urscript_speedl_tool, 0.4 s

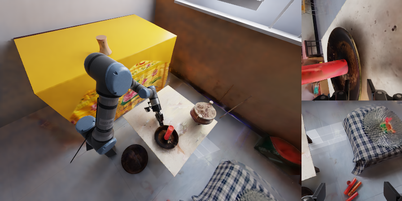R 235 436 -176, 42 89 20, 39 2 -92, 88. L 135 819 391, 32 53 -79, -19 85 49, 30. Camera 858, 5 79 61, 100 -6 0

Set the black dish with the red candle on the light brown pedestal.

speedl(in_tool([0.000, 0.000, 0.000, 0.00, 0.00, 0.00]), a=5) # right
rq_move(0) # right
speedl(in_tool([-0.002, 0.000, 0.016, 0.03, 0.00, -0.01]), a=5) # left
rq_move(219) # left
